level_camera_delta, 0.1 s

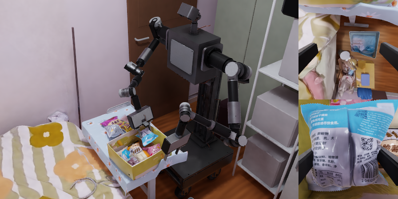R -22 1193 1367, 25 95 -19, -78 8 -62, 66. L 117 1128 1115, -18 98 11, 77 7 63, 76. Camera 1316, 0 56 83, 100 0 0

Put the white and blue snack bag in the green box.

R501543501500500500498 L497501503500500500499
